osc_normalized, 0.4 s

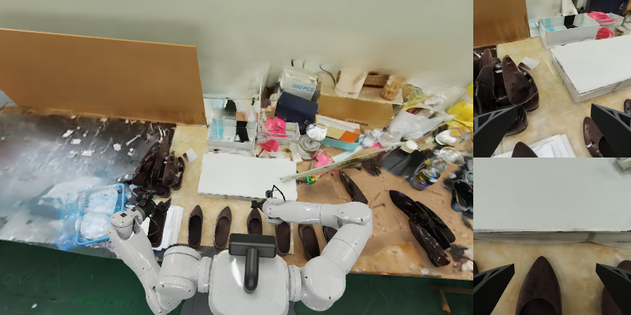R 399 -79 121, 45 11 -89, 1 -99 -11, 89. L 359 420 245, 77 -29 -57, -35 -94 1, 90. Camera -88 36 1347, 53 3 -84, 8 -100 1

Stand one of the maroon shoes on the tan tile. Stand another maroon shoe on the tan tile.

[-0.541, 0.293, -0.115, -0.162, 0.319, 0.018, -0.99, 0.000, 0.000, 0.000, 0.000, 0.000, 0.000, -1.00]
